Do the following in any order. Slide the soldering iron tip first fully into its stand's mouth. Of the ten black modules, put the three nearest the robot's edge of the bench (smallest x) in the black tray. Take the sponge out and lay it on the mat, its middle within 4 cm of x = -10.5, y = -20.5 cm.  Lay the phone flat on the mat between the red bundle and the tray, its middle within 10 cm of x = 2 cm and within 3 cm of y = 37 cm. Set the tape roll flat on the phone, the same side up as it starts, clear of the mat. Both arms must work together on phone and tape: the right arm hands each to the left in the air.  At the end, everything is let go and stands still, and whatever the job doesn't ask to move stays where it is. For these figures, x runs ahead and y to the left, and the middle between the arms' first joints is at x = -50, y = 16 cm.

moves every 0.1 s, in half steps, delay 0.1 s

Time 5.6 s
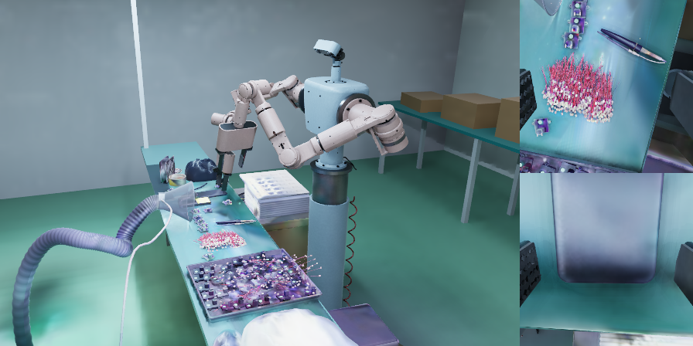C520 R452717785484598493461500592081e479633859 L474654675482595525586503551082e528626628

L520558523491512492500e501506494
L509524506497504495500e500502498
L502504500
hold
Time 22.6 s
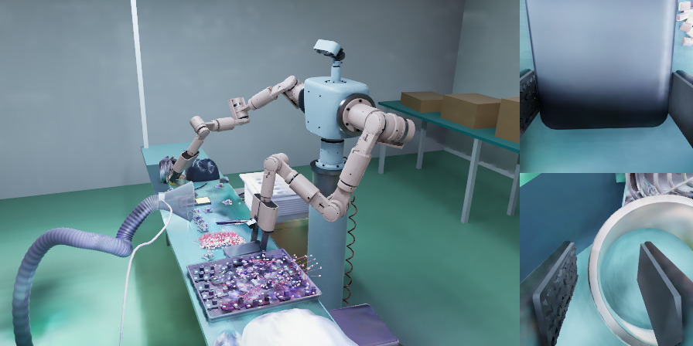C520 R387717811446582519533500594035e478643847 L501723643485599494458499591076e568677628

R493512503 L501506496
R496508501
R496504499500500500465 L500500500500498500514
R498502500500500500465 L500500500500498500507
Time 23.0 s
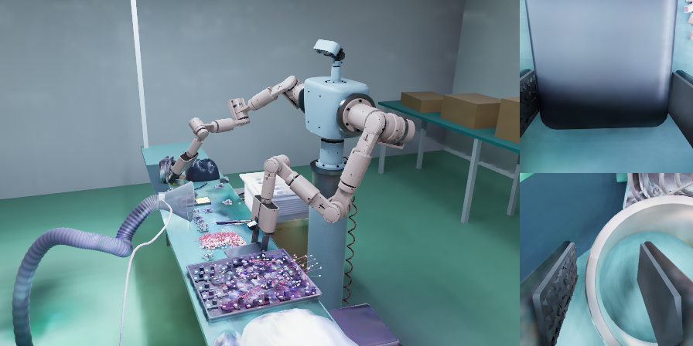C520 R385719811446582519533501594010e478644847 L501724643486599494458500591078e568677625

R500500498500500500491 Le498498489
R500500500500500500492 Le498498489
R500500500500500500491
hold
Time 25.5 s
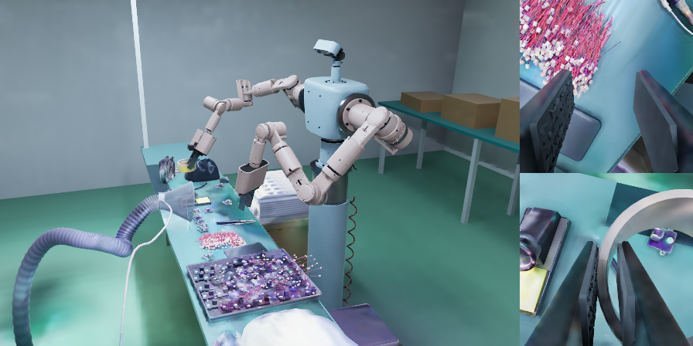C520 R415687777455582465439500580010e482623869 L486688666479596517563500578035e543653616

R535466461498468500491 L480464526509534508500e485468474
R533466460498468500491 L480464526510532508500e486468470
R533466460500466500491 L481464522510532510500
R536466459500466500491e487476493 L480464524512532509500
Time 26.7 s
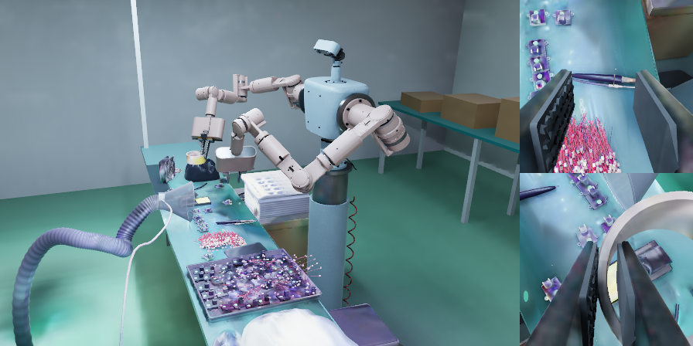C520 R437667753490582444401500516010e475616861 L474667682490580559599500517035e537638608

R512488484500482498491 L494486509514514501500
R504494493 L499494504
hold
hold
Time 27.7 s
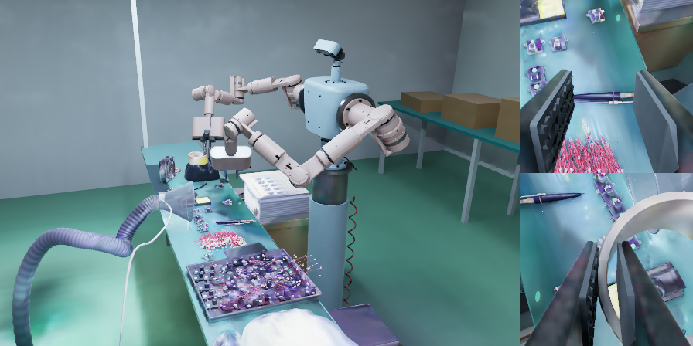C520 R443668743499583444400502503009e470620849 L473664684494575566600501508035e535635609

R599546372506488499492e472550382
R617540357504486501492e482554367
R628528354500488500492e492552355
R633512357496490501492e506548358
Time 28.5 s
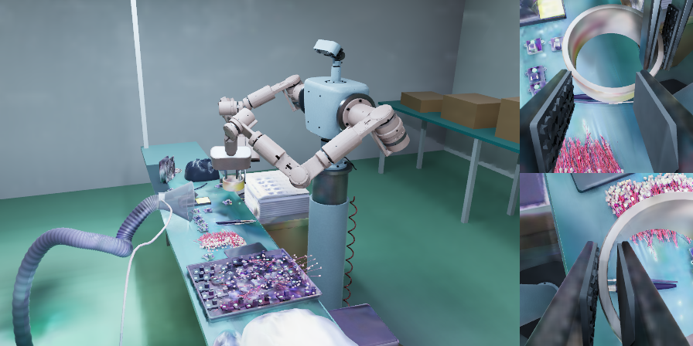C520 R486675694505583444400501494009e468635804 L473664684494575566600501508035e535635609

R525494481e506506481
R505500497
hold
hold
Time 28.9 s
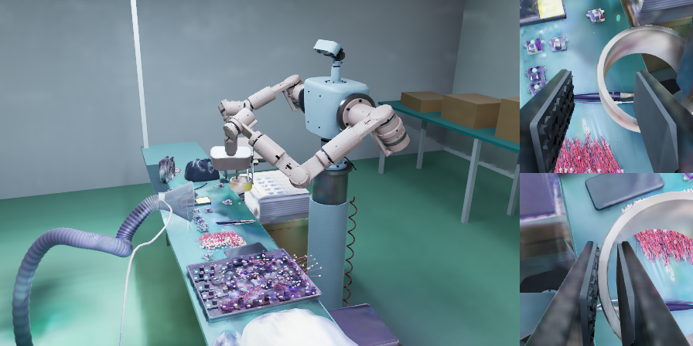C520 R493674689506582442400501492009e470637797 L473664684494575566600501508035e535635609

hold
R499494496
R499488494
R501480486
R501474476
R502470472
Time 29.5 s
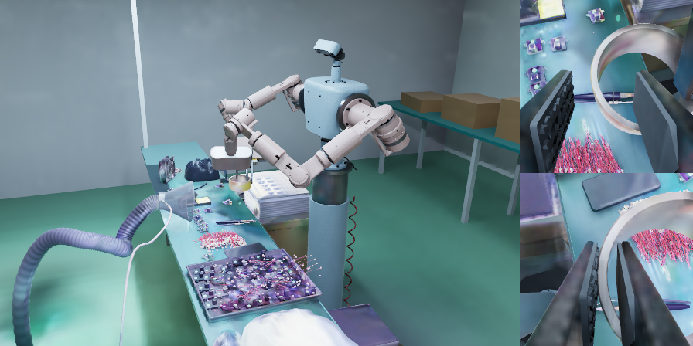C520 R491672688505582443400501492009e469635795 L473664684494575566600501508035e535635609

R502470474e494466472
R503474478e494468478
R502478482
R503484486
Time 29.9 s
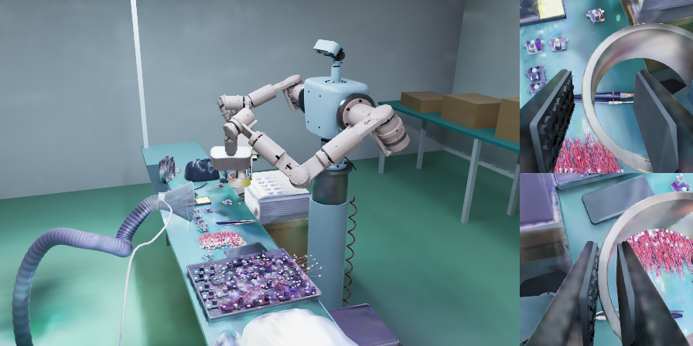C520 R491666682505582443400501492009e469630790 L473664684494575566600501508035e535635609

R502488490
R501494496
hold
hold
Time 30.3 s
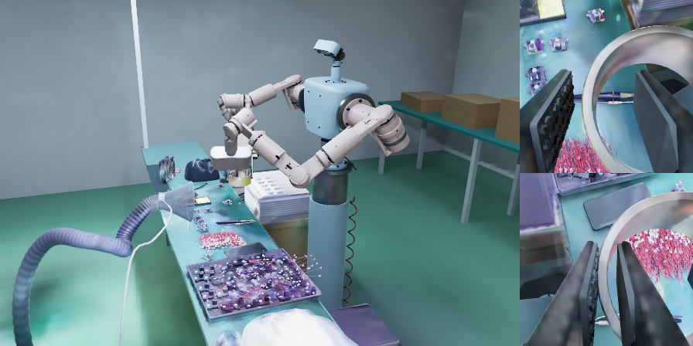C520 R492665681505582443400500492009e469628788 L473664684494575566600500508035e535635609

hold
L500500500500500500465
L500500500500500500465
L498498500500500500491
L500500500500500500491
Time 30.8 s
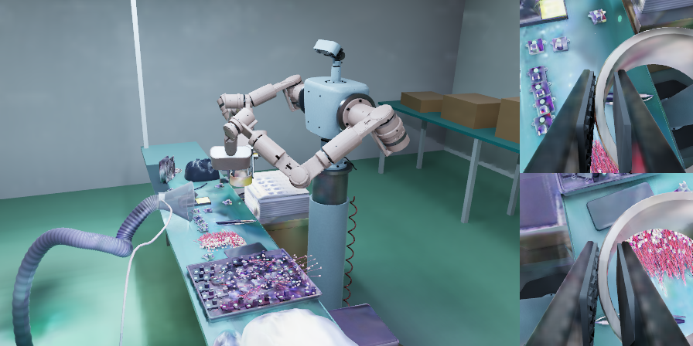C520 R493665681506582443400501492009e469628788 L472664684494574566600501509010e535635609

L502500500500500500491
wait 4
R498500500500500500522
R500500500500500500522
R502500500500500500508
hold
hold
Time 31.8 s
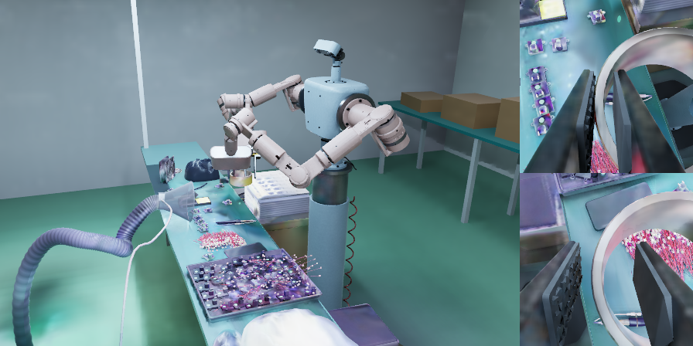C520 R492665681506582443400501492030e469628788 L473664684494574567600500509010e535635608

hold
R499492504
R498484510
R498470520
R498460528
R495458532500500502526
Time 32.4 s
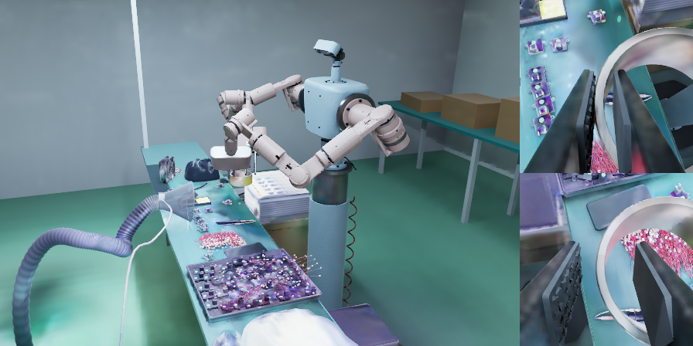C520 R492660684506582443400501492030e468626789 L473664684494574567600500509010e535635608

R493460533500500502526
R496478520500500500508
R497494505e494486509
Re497490505
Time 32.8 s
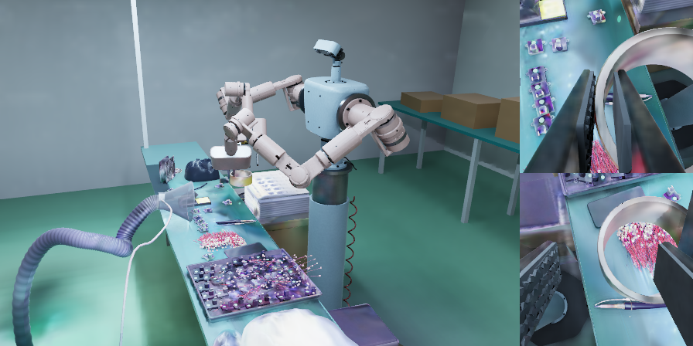C520 R492654689505582442400500491056e466622792 L473664684494574567600500509010e535635608

hold
hold
hold
L493524476502496498491e510516490
L482586410506486499491e546560465
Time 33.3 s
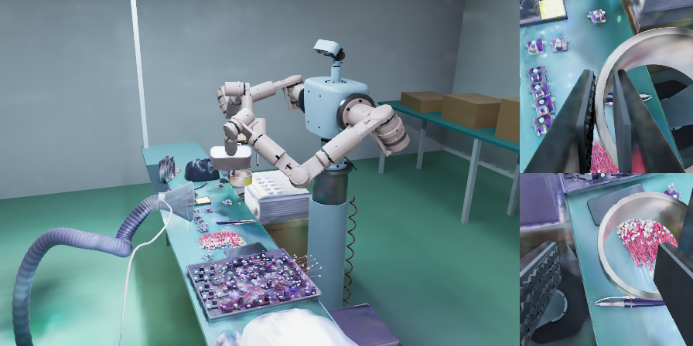C520 R492654689505582443400500491056e465621793 L473664684494574567600501508010e537638607

L488660336506474499491e593606440
L519708287501466496491e625620431
L551704290495468495491e630602440
L554642354493478494491e594564463
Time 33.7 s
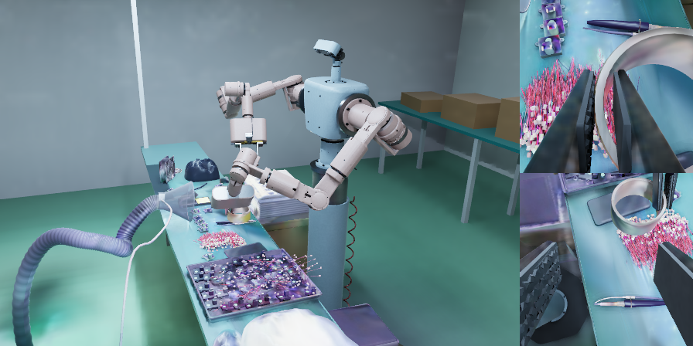C520 R492654689505582443400500492056e465621793 L473697650482572567597501525010e553654598

L530560439497490495491e540524484
L506512489
hold
hold
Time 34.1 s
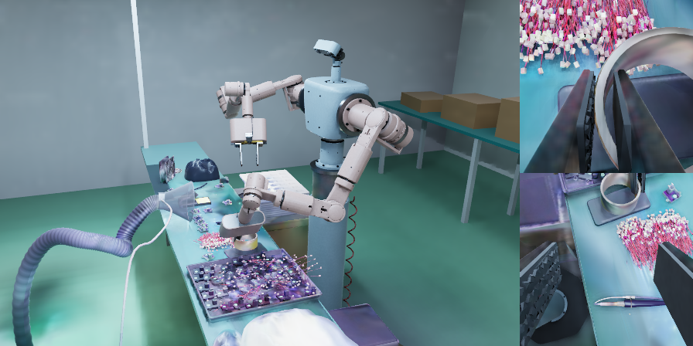C520 R492654689505582443400500492056e465621794 L478710636479574563595499533010e564661593

hold
R486510509502506498500e500508510
R445536537505516495500e497526540
R397574578512528490500e497550579
R359616631519542486500e504566615
R348646682526550483500e516572645
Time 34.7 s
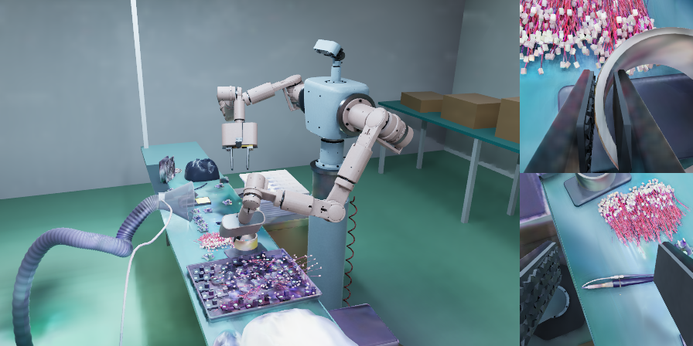C520 R473667704500586448401507511056e466629809 L478710636479574563595499533010e564661593

R357668735535554481500e533566661
R385670776541556482500e548554666
R443600672527532489500e532526597
R464588678526528491500e536514592
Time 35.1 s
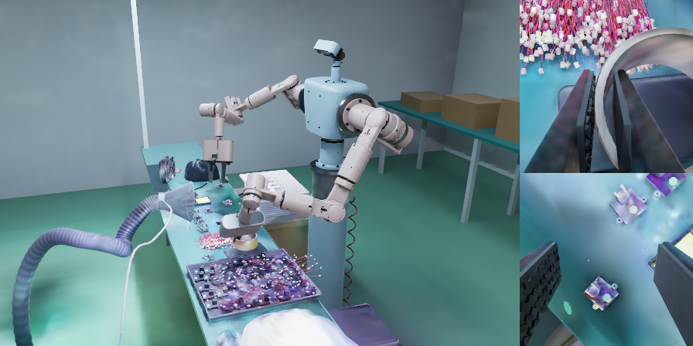C520 R450696746496595470411511544056e472640835 L478710636479574563595499533010e564661593

R466602742535536489500e552510620
R481598770541538488500e557498623
R497562712533528491500e546490590
R502532631520516494500e529490553
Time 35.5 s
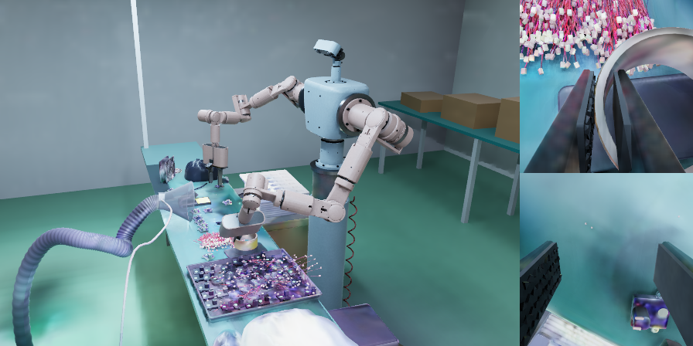C520 R445713791498600493424503565056e480641855 L478710636479574563595499533010e564661593

R503512552509506498500e512496521
R502502511
hold
hold
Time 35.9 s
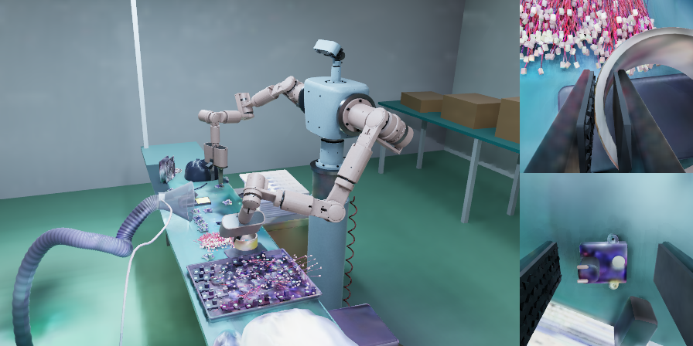C520 R445716803500600500428500569056e484640861 L478710636479574563595499533010e564661593

hold
R502510498500498500500 L500512500
R503520497500496500500 L500524500
R502516498 L500518500
R502518498 L500514500
R500526500 L500514500
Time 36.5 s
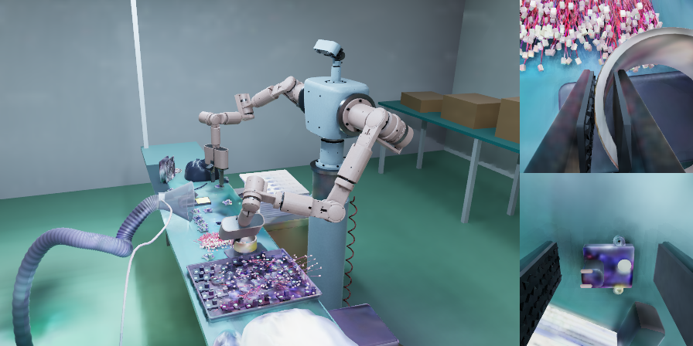C520 R446718803500600500426500568056e484641861 L478713636478574563595500532010e564662594

R500520500 L500510500
R502514500 L500508500
R500516500 L500508500
R500514500 L502504502
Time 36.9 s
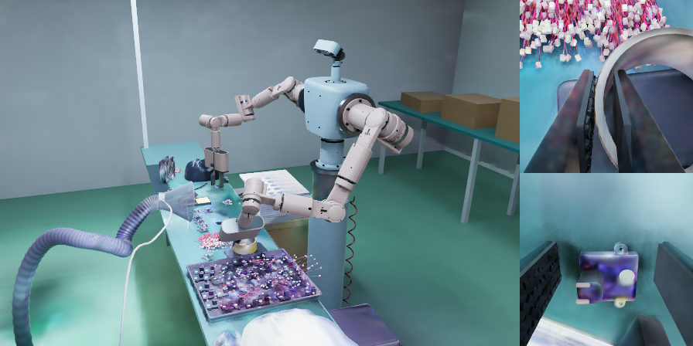C520 R446723803500600500426500568056e485642860 L477715636478574564595500532010e564662594

R500510500 L502502502
R500506500 L500500500
hold
R500500500500500500460 L500500500500500500521
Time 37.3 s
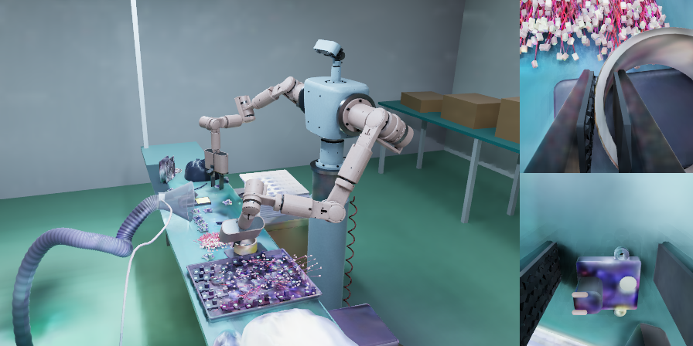C520 R446724803500600500426500568056e485643860 L478715636478574564595500532010e564662594

R500500500500500500460 L500500500500500500521
R500500500500500500467 L500500500500500500509
R500500498500500500467
R500500500500500500467
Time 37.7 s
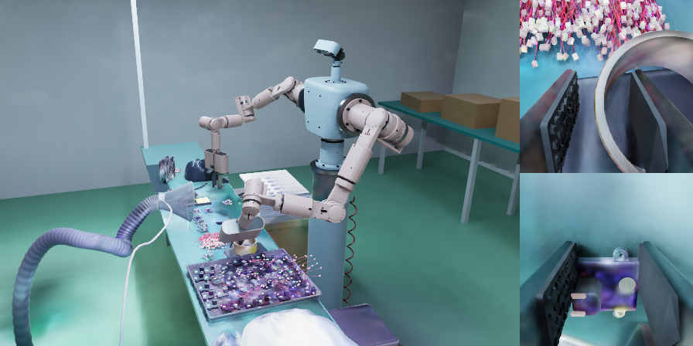C520 R446724803500600500426500568034e485643860 L478715636478574564595500532030e564662594

hold
R500494500 L501494494
R500488500 L504486489
R501468494 L509458477500500500526
R503448486e482474498 L513434470500500500526
R506438454500518498490e466484466 L503424503494494499507
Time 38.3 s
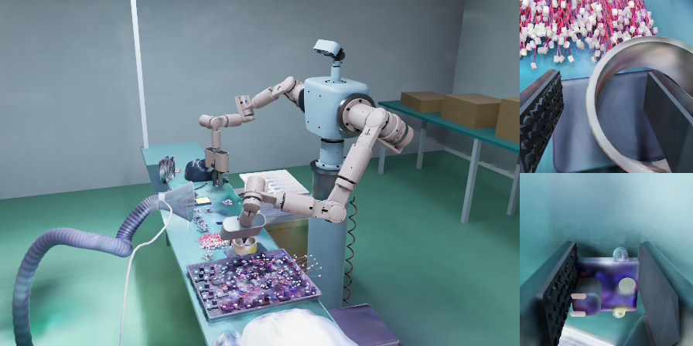C520 R446720801500600500426500567034e484642858 L480710635480574564595499531052e564662593

R510436424503534497490 L495422542490490498500
R514438405503532497490 L491426559488492499500
R515440403503532497490 L490426565488490497500
R515442403503532495490 L490428565490490498500
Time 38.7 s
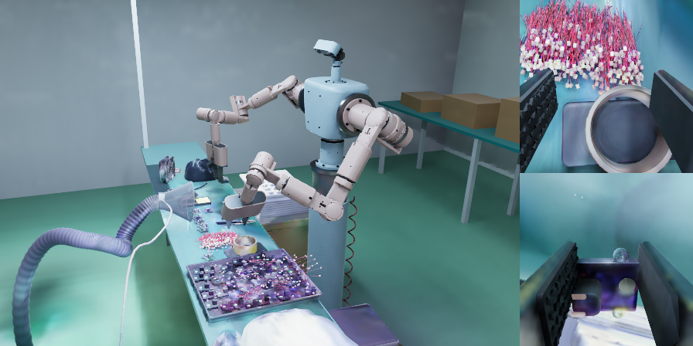C520 R449708787504600502445500583034e476641846 L479694641476579557591498540056e561659594

R515442403501532494490 L488428565490492500500
R515442403501534494490 L488428565488492497500
R517442403501534494490 L490426567490492498500
R517440403501532494490 L490424567490492498500
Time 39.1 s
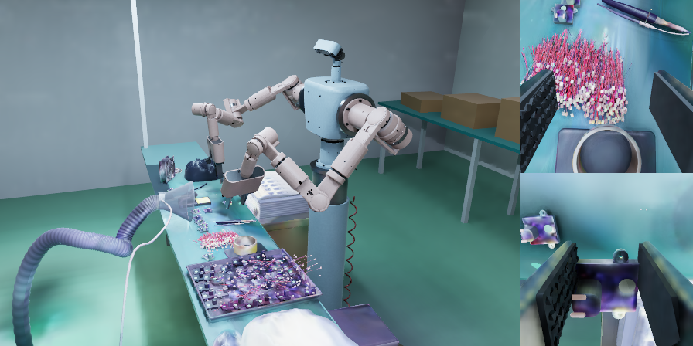C520 R453695766510599503473500596034e470639822 L477678656475584548587498549056e549653603

R517440403499532494490 L490424567491490496500
R519440404499534496490 L490424567491490496500
R519442404499534494490 L490426567489492496500
R515452419499534494490 L490436555489492496500e451422528
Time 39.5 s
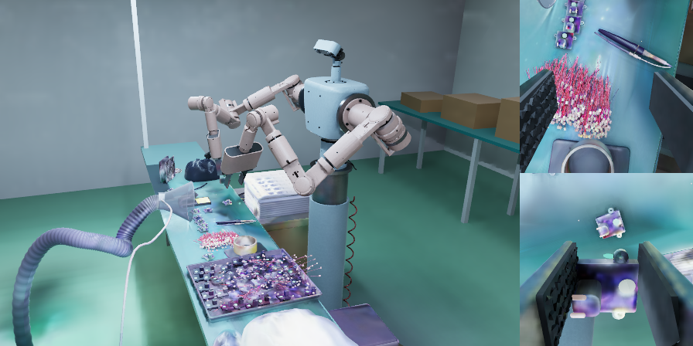C520 R456683746515599500500500600034e468635804 L475663670475589539583498556056e537641613

R512460435499534494490 L492446545491490496500e462426514
R507478467499518496490e499482477 L495472522494496499500
R502492490e496490499 L499492506
hold
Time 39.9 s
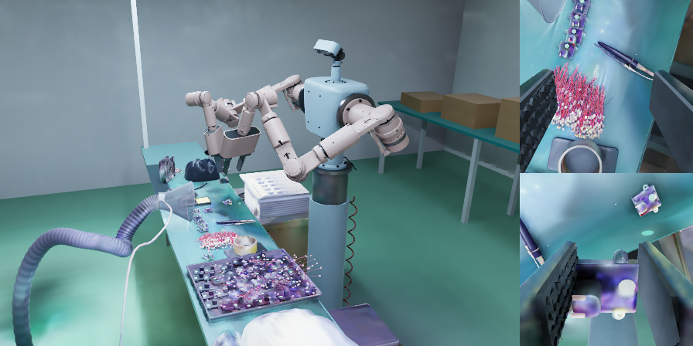C520 R458677738517598497515500599034e468631794 L474655675474590534580500560056e531631616

hold
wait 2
R500498490500504500490e501498494
R500494463496514499490e505494478
R501486431494526499490e507488459
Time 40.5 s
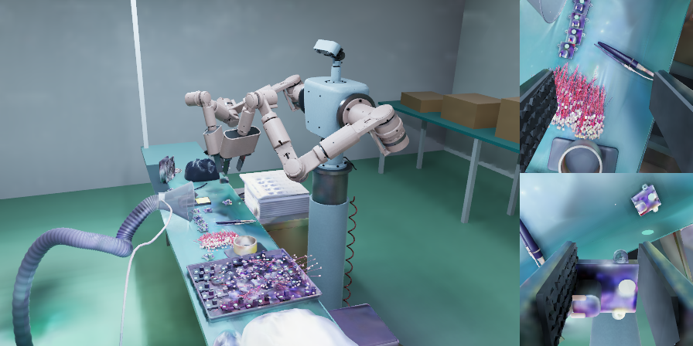C520 R458677735518598496520501598034e468630792 L474655675474590534580500560056e531631616

R503478402492536498490e513480439
R509472383491542496490e518474428
R517470373491546492490e523470421
R524470370494548490490e530466417
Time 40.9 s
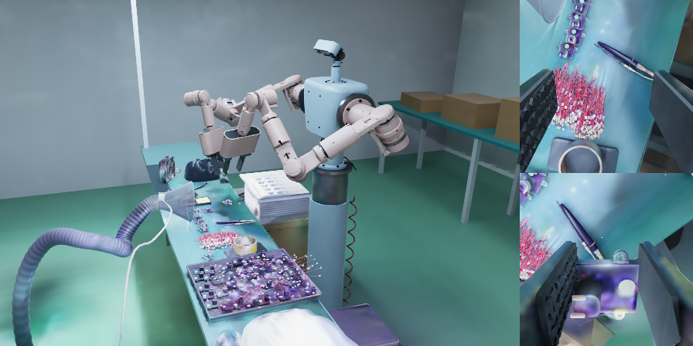C520 R458673716518597486547504588034e470627782 L474655675475590534580500560056e531631616

R531470376496546491490e533464421
R536474389496540491490e534466429
R536478410498532491490e531472441
R531484433500524492490e526478454
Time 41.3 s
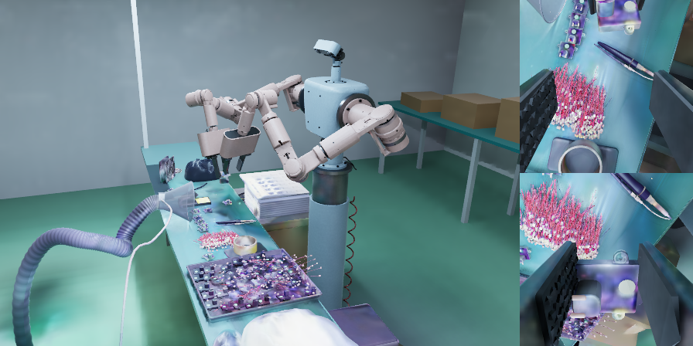C520 R465667690518596477577501564034e477620766 L474655675475590534580500560056e531631616

R521490458499514496490e516486475
R510496484e506496491
R503498497
hold
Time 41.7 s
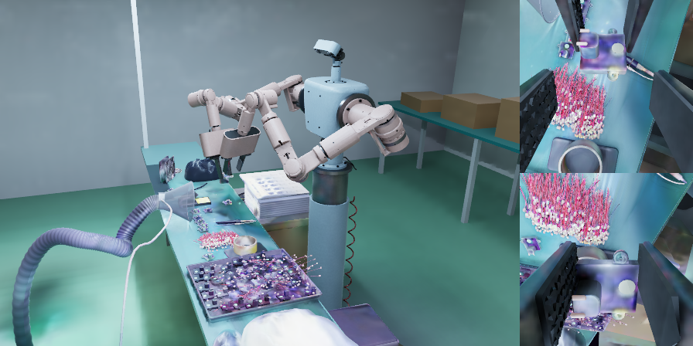C520 R467666684518595475581500559034e480617761 L474655675475590534580500560056e531631616

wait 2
R503492497
R506484493
R506476489
R506472489
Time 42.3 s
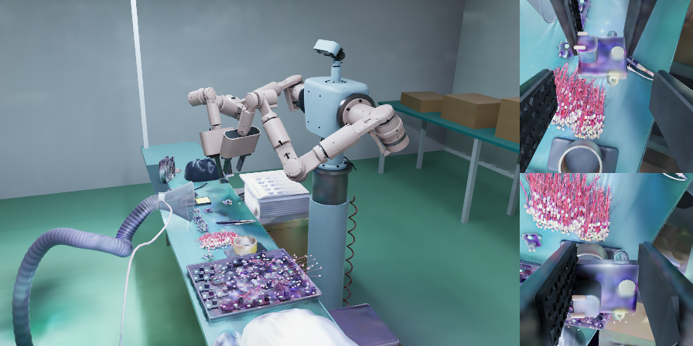C520 R468664683518595475581500559034e480615760 L474655675475590534580500560056e531631616

R506472489
R506476491
R506482493
R505488495e495480503
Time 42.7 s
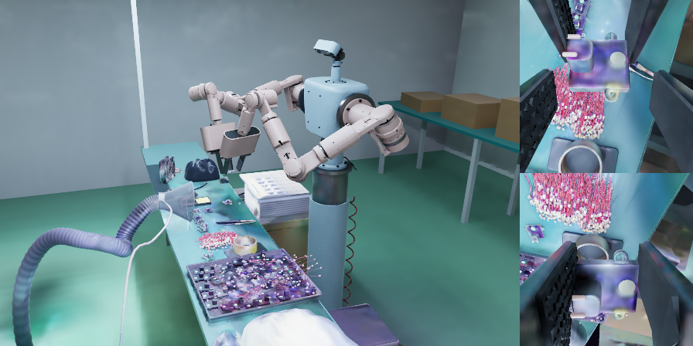C520 R469659681518595474581501559034e481611758 L474655675475590534580500560056e531631616

R502492498e492484507
R498496502
hold
hold
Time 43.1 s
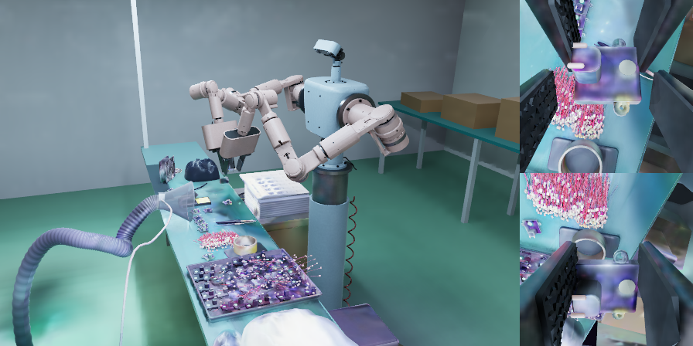C520 R470657680519595475580500560034e480609758 L474655675475590534580500560056e531631616

hold
L500500500500500500460
L500500500500500500460
L500500500500500500467
L500498500500500500467
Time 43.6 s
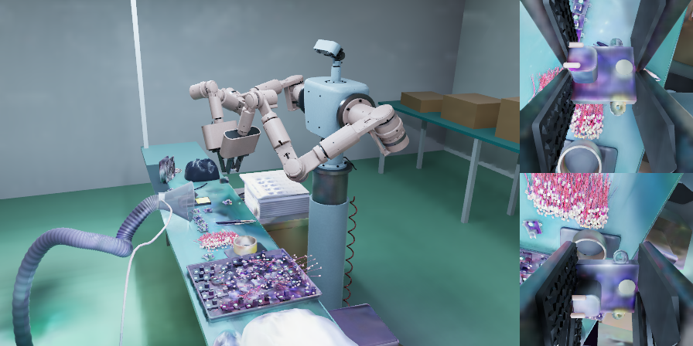C520 R470657680519595475580500560034e480609758 L474655675475590534580500560034e531631616

L500498500500500500467
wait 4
R500500500500500500517
R500500500500500500517
R500500500500500500509
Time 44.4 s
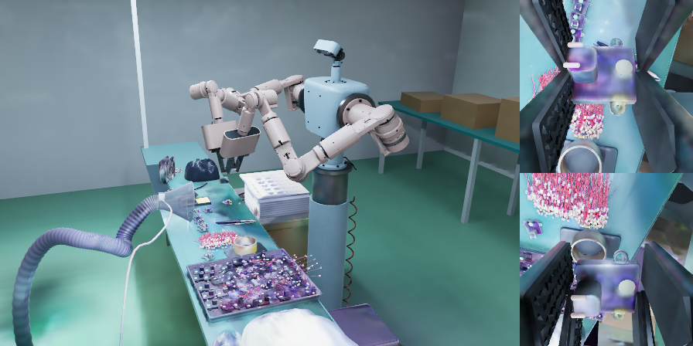C520 R470657680519595475580500559051e480608758 L474655675475590534580500560034e531631616

hold
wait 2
R498492502
R497486503
R494474507
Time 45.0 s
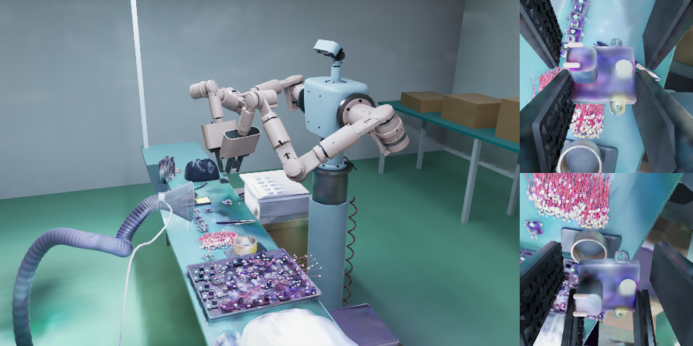C520 R470656680518595475581500559051e480608759 L474655675475590534580500560034e531631616

R491466512
R487464522500500500505
R486466528500500500505
R490482516
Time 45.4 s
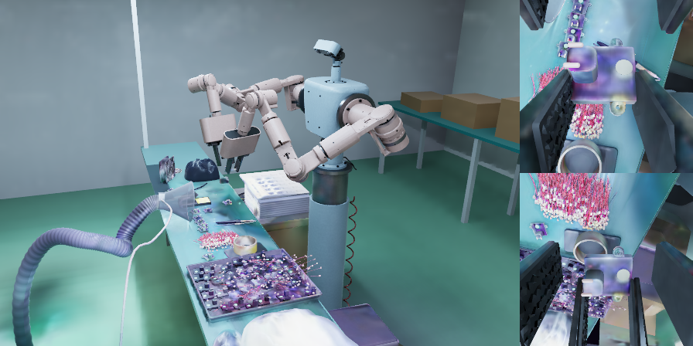C520 R467649685518595475581500559055e479604760 L474655675475590534580500560034e531631616

R497496505
hold
hold
hold
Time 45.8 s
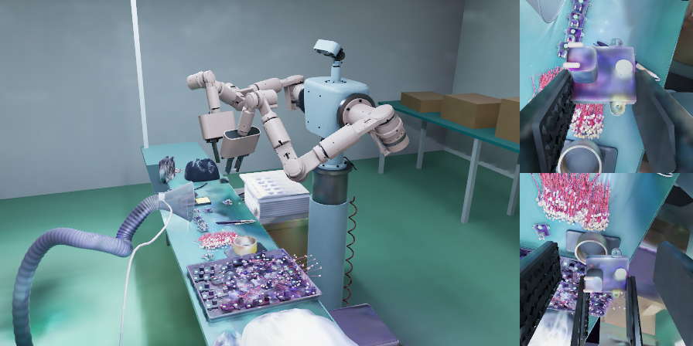C520 R467648685518595475581501559055e478604761 L474655675475590534580500560034e531631616

hold
L497504497e500502498
L489514483498502500490e502502492
L482530468494504499490e503500484
L474542451493506496490e505500478
L468554432491508494490e508500471
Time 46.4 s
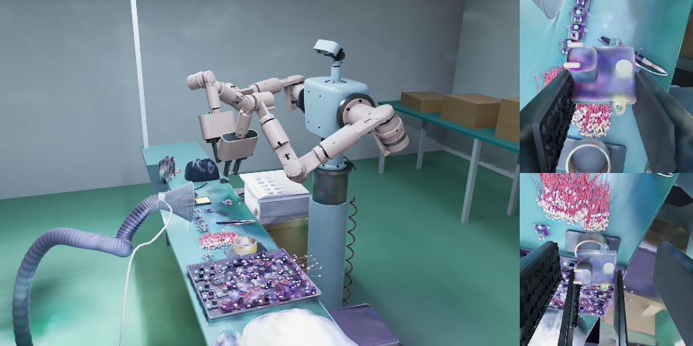C520 R467648685518595475581501559055e478604761 L472660672477592533583501556034e532631615

L467562417491508494490e510500465
L468570401491508496490e513500458
L471578387489508494490e516500456
L478582376489508494490e516498456
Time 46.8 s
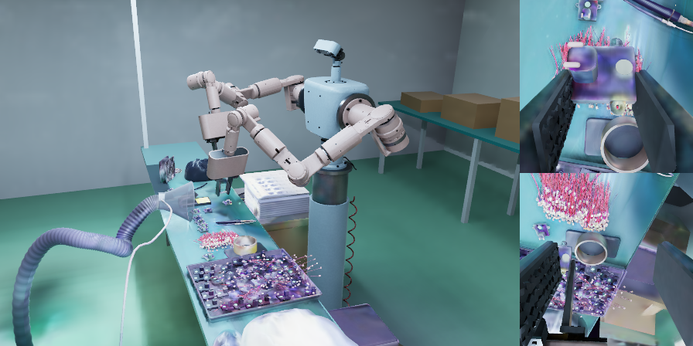C520 R467648685518595475581501559055e478604761 L464676651484595527588501548034e535632606

L487580370491508494490e518498455
L497580364491508494490e518496455
L505578364491506494490e518494457
L512572368491506494490e516494463
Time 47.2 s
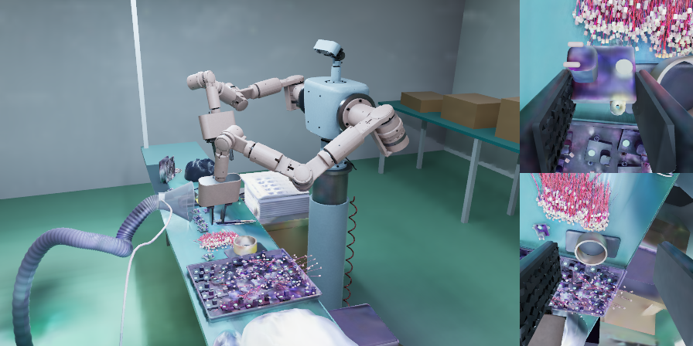C520 R467648685518595475581501559055e478604761 L462691627488597522591502541034e538631598

L518564377493506494490e515494466
L523554392495504495490e515494470
L523542411495504495490e511494476
L518530434e508496483
